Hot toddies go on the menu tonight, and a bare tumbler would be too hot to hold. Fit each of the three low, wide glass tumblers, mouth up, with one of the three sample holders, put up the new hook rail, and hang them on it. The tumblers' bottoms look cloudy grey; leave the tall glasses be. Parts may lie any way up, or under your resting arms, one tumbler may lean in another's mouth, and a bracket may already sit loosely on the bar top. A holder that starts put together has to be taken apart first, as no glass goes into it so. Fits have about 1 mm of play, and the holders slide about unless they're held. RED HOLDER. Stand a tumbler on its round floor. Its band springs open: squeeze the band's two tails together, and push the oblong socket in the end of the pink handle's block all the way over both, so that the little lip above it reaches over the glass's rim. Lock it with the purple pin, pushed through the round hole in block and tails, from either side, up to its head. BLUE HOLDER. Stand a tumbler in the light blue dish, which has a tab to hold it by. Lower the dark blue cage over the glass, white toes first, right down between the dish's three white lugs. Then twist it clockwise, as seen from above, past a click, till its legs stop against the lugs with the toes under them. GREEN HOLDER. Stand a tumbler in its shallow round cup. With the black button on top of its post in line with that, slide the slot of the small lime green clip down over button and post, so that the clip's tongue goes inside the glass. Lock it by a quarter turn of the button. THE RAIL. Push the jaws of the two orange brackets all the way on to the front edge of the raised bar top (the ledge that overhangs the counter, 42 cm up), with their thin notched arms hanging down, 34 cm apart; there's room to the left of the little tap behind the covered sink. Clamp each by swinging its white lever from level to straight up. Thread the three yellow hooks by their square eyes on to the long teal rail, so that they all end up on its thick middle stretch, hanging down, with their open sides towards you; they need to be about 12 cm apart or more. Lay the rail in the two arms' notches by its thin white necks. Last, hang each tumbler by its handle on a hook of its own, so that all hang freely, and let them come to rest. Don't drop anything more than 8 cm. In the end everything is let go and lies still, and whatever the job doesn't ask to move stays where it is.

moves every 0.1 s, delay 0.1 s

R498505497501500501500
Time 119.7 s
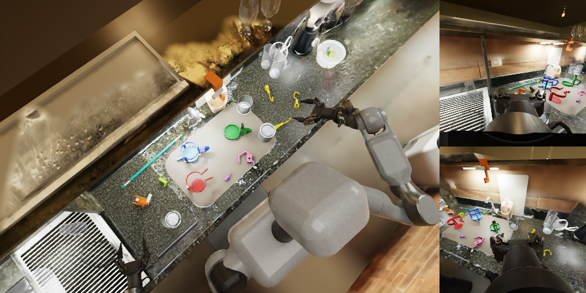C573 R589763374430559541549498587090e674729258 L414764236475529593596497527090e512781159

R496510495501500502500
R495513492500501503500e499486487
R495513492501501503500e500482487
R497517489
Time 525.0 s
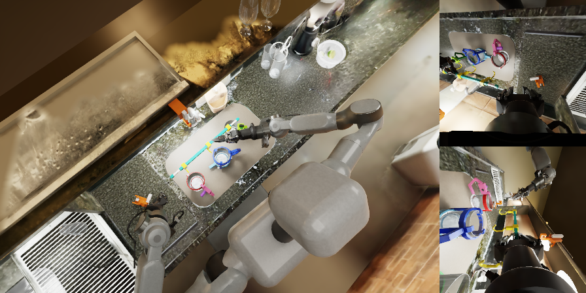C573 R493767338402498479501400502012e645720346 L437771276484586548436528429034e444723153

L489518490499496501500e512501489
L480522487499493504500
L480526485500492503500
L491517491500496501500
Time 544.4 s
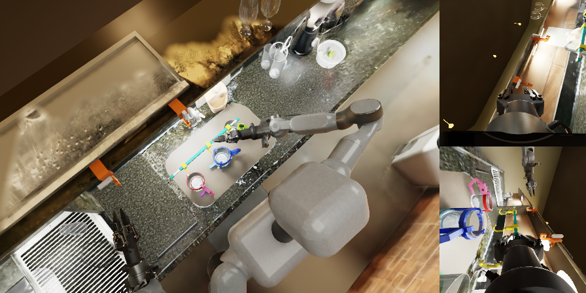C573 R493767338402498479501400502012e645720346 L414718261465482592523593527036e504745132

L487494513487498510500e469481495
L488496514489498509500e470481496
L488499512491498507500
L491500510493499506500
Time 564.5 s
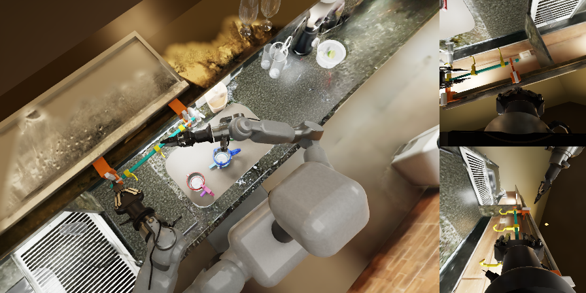C573 R446731323402500479500400501051e604770342 L414701283430531565428471436000e439715157

R500499499500500500505
R500498499
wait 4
R506500501
R512500502
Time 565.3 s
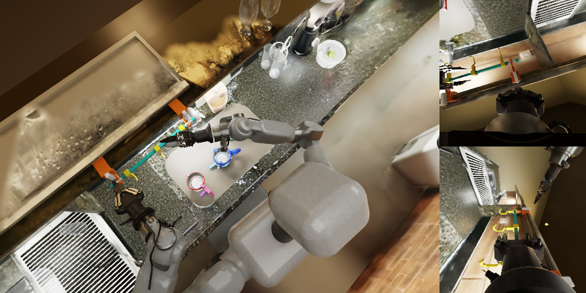C573 R446730323402500479500400501055e606769343 L414701283430531565428471436000e439715157

R516501504
R516502504
R515502504
R514502504
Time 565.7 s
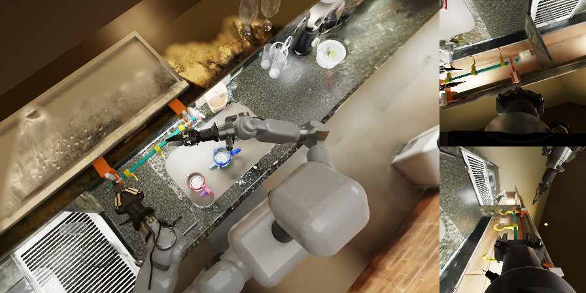C573 R452730325402500479500400501055e611768342 L414701283430531565428471436000e439715157

R515502504
R516502504
R516502503
R515502503
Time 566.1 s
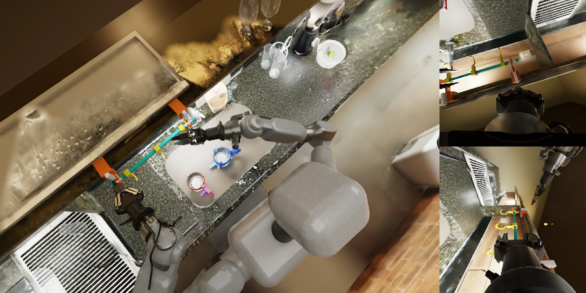C573 R458730326402499479500400501055e618766341 L414701283430531565428471436000e439715157

R515502504
R515503504
R514505505502499499500
R514507505504498498500
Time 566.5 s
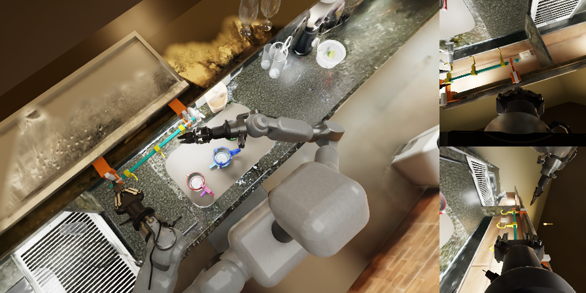C573 R464731326402500478500400500055e625762341 L414701283430531565428471436000e439715157

R513508507505499497500
R513509508504499497500
R513508507504498497500
R511507507504498497500
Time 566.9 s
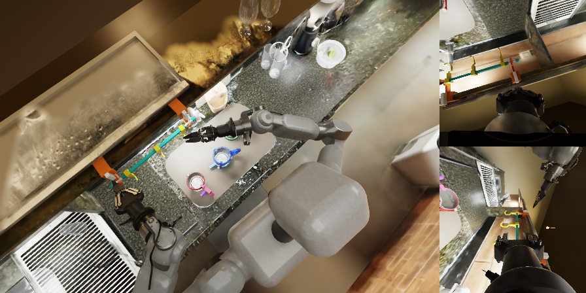C573 R469733328403505475497400494055e630758341 L414701283430531565428471436000e439715157

R511508509505498497500
R511509509506498497500
R511510510506498496500
R511510510506497496500
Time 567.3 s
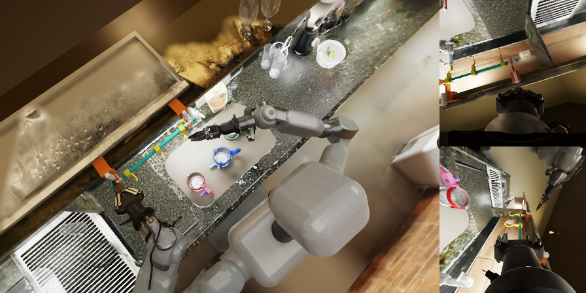C573 R473736330405511471493401486055e634753342 L414701283430531565428471436000e439715157

R510509510506497496500
R510509511507498496500
R511508509507498497500
R511509510507498496500
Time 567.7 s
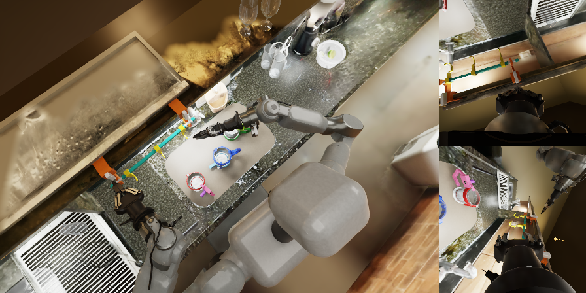C573 R477739332407518468489403477055e637749343 L414701283430531565428471436000e439715157

R511510510506497496500
R511508510506497497500e507482504
R511509510506498496500e508481504
R511511509507498495500
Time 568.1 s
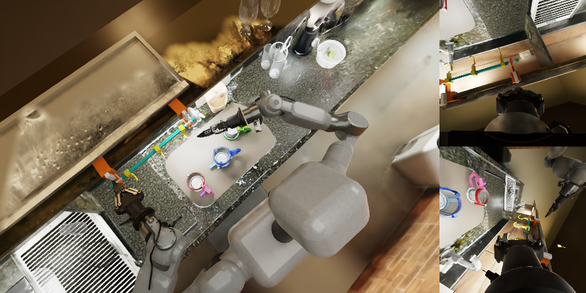C573 R482742335410525466486406468055e639744343 L414701283430531565428471436000e439715157

R511511509507497496500
R511511509506497496500
R511510510506498496500e506484502
R511509509506497496500e506482503
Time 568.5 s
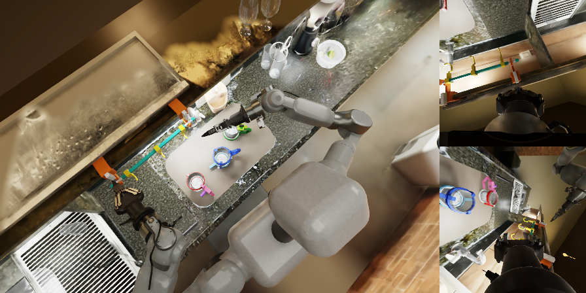C573 R486746337413533464483410459055e641739344 L414701283430531565428471436000e439715157

R512510509507497496500
R511510510507498496500
R511510508506497496500
R512510510507497496500e508452505
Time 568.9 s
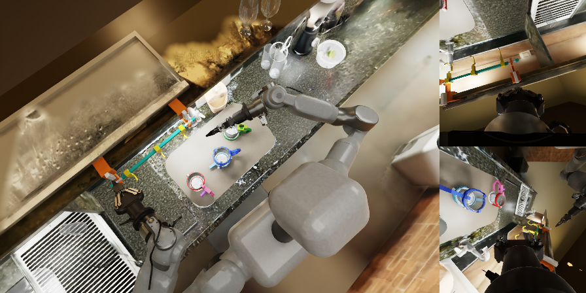C573 R490750338416540462481415451055e643730345 L414701283430531565428471436000e439715157

R513508513508498496500
R513506513507498496500
R513506512507497496500
R513506512508497496500
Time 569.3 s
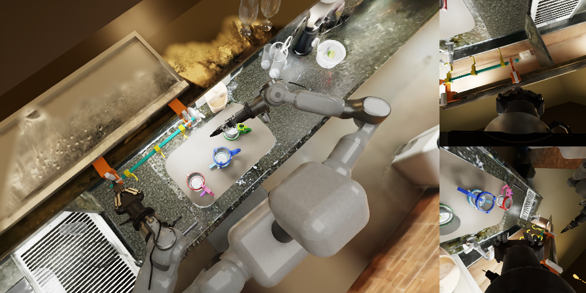C573 R494754341420547462479420444055e644714347 L414701283430531565428471436000e439715157

R513506512508497496500
R512505512508497497500
R511505511508497497500
R511507509507497496500
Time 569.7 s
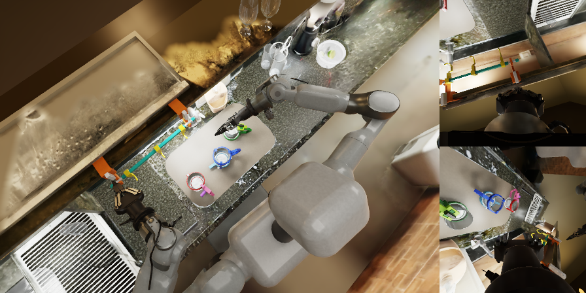C573 R499757344425555464478427435055e644702346 L414701283430531565428471436000e439715157

R511507509507497496500
R511507509507497496500
R511508508506497496500
R511508508506497496500
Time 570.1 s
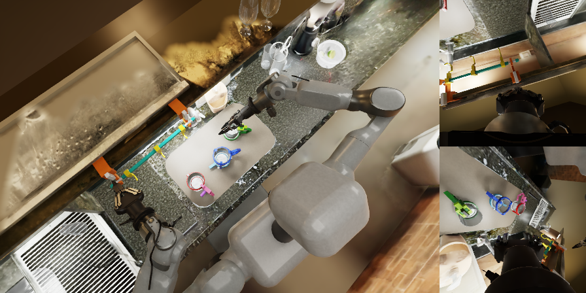C573 R503760347429562465478434428055e643694345 L414701283430531565428471436000e439715157

R512509508507497496500
R512509508507497496500
R511508507506497496500
R511508506506497496500
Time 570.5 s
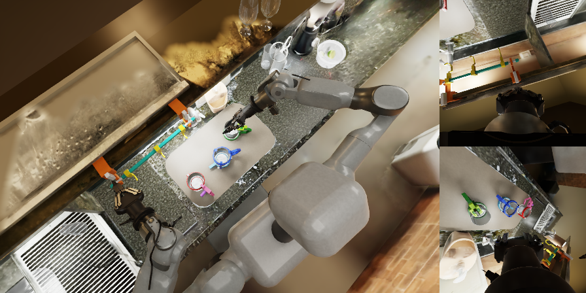C573 R508763349434568468479443421055e643688344 L414701283430531565428471436000e439715157

R512509507506497496500
R512509507506497496500e495482496
R512509507506497496500e494479496
R512509507506496496500
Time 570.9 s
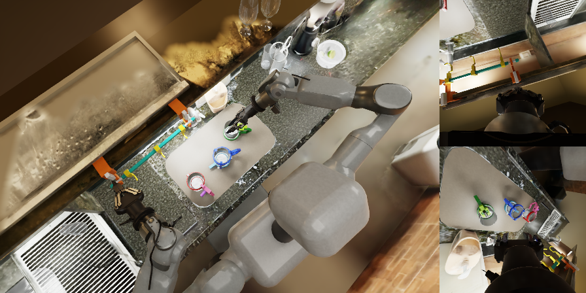C573 R512766352439574472479451415055e641683343 L414701283430531565428471436000e439715157

R512509506506496496500
R512509507506497496500e493480495
R512509507506497496500e490474493
R514510507507497495500
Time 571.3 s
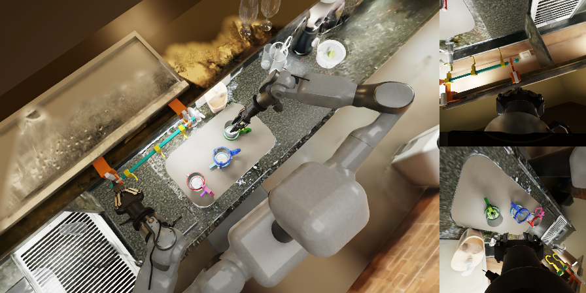C573 R516769355444579475482459410055e639677341 L414701283430531565428471436000e439715157

R512509506506497496500
R511509505506497496500e489477494
R512510505506496496500e484470492
R515510506506496495500
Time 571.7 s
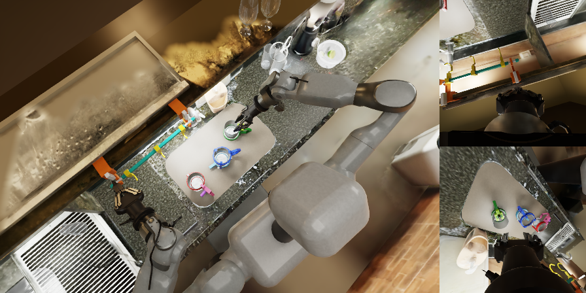C573 R520773357449584480485468406055e636670339 L414701283430531565428471436000e439715157

R514510507506497495500
R512509505506497496500e486478492
R512509505506497496500e483475491
R515510505506497495500
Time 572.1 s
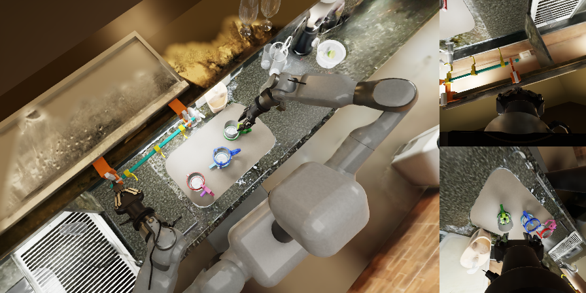C573 R525776359454588486487477403055e632663337 L414701283430531565428471436000e439715157

R512509505505497496500
R510508505504497497500e492490496
R509507505504498497500e491489496
R511507503504498496500
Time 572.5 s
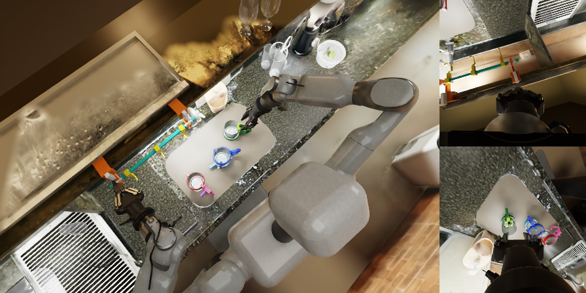C573 R528779361458590490490484402055e629658335 L414701283430531565428471436000e439715157

R508505502503498498500
R506504503503498498500
R506505503503499498500
R506505503503499498500
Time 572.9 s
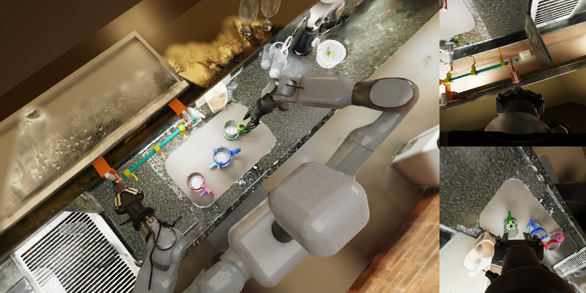C573 R531780363461592493492489401055e627657335 L414701283430531565428471436000e439715157

R506504502502499498500
R506504502502499498500
R506504502502498499500
R505504502502498499500
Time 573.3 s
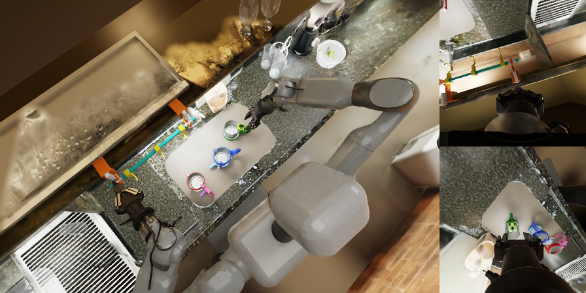C573 R532782364463593495494493400055e627656334 L414701283430531565428471436000e439715157

R505504502502499498500
R505504502
R506504502502499498500
R506505502502499498500
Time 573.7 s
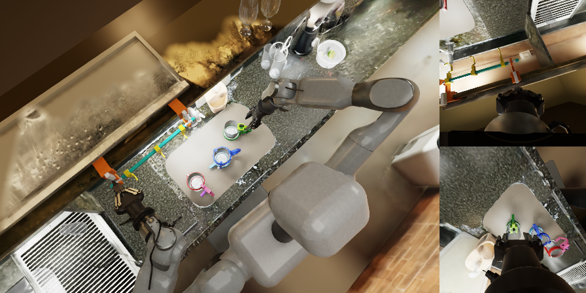C573 R534783365465593497496496400055e627656334 L414701283430531565428471436000e439715157

R505504501502499498500
R506504502502499499500
R506504501502499499500
R503503501
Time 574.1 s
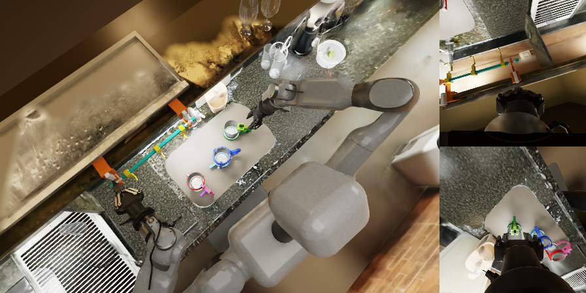C573 R535784365466594500497499400055e627655334 L414701283430531565428471436000e439715157

hold
hold
hold
R501504501
R500507502500499499500
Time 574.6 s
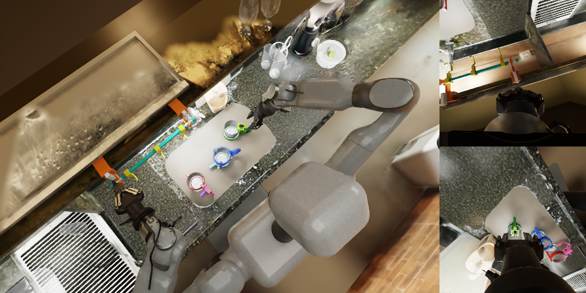C573 R536784365466594500497499400055e626656334 L414701283430531565428471436000e439715157

R498511501
R496513501
R496514500
R495514500
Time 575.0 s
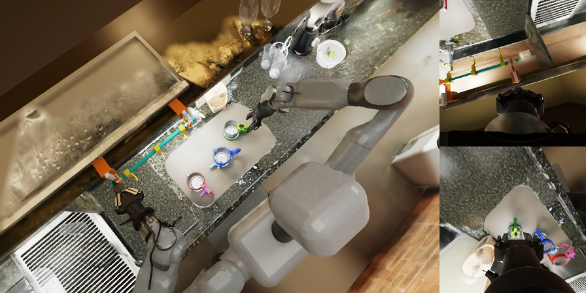C573 R534789365467594500498499400055e624657337 L414701283430531565428471436000e439715157

R495513500
R496512500
R497510500
R497509500e500509507
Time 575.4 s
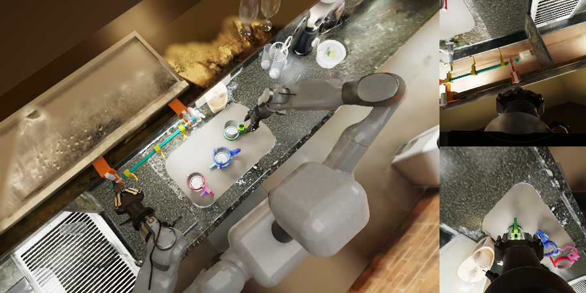C573 R533794365467594500498499400055e621659340 L414701283430531565428471436000e439715157

R497508500e500509507
R497508500
R498508501
R498507501
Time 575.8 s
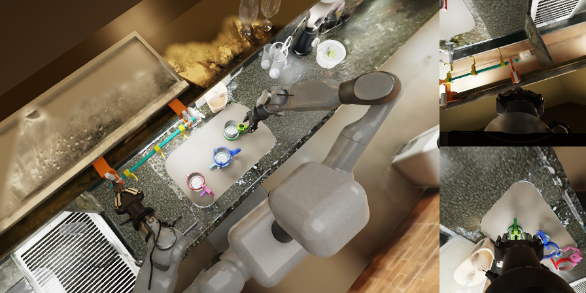C573 R532797365467594500498499400055e620662343 L414701283430531565428471436000e439715157

R498506501
R498505500
R498505500
R498505501
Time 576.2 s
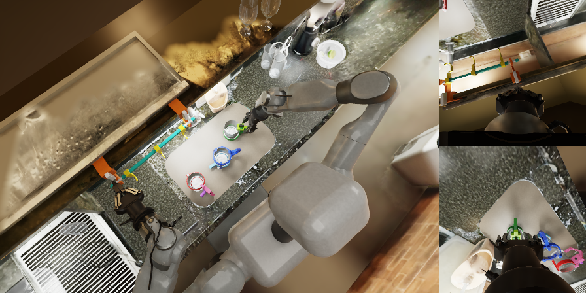C573 R531799365467594500498499400055e619663344 L414701283430531565428471436000e439715157

R498504501
R498504501
R498505501
R498505501
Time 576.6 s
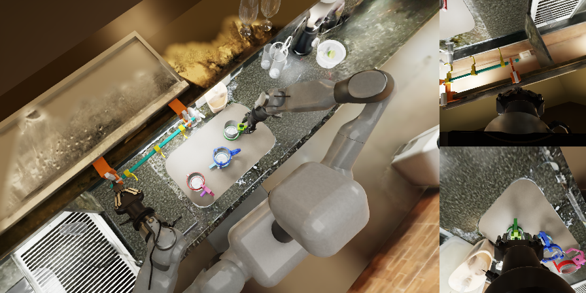C573 R530801365467594500498499400055e618664345 L414701283430531565428471436000e439715157

R498505501
R498505501
R498504501
R499502500
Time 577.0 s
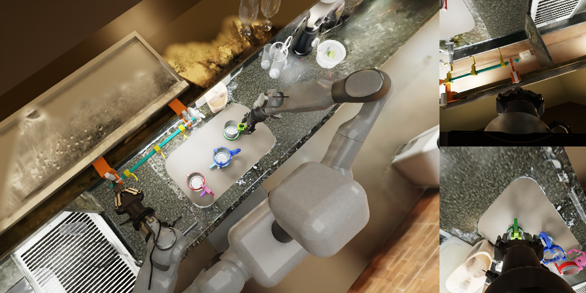C573 R530803365467594499498499400055e617665346 L414701283430531565428471436000e439715157

hold
hold
hold
R500500501500500500460
R500500500500500500460
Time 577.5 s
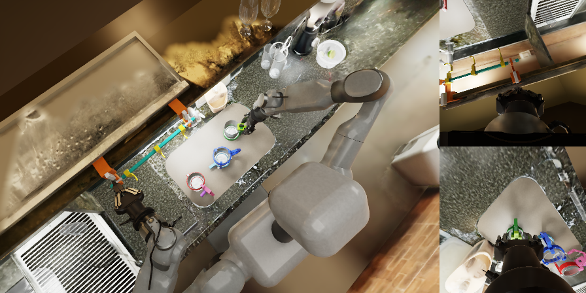C573 R529803365467594500498499400044e617665347 L414701283430531565428471436000e439715157

R500500501500500500460
R500500500500500500467
R500500501500500500467
R500500500500500500467
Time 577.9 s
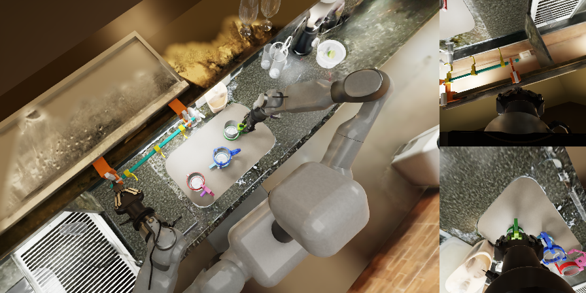C573 R529803365467594500498499400034e617665346 L414701283430531565428471436000e439715157

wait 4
R499494500
R499488499499501500490
R498484499499502501490
R497482500
R496482501499502501490
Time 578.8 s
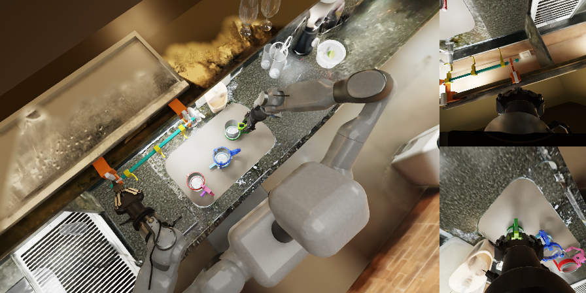C573 R530798365467594499496498400034e618663345 L414701283430531565428471436000e439715157

R497486501
R495486501498503501490
R494484500497505502490
R493482501496505502490e498489492
